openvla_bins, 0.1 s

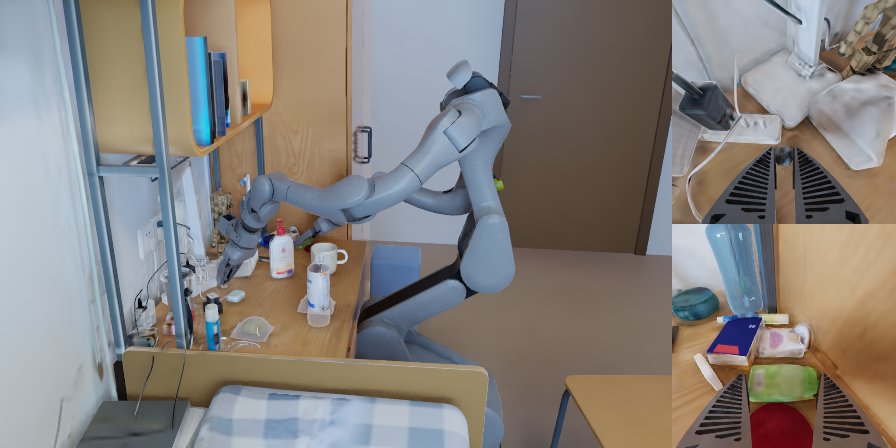R -113 58 2248, -60 47 65, 60 -28 75, 94. L -343 168 1912, -41 68 60, 62 -28 74, 23. Camera 843, 0 -94 -34

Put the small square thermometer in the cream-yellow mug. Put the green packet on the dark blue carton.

128 128 128 128 128 128 144 128 128 128 129 128 128 35
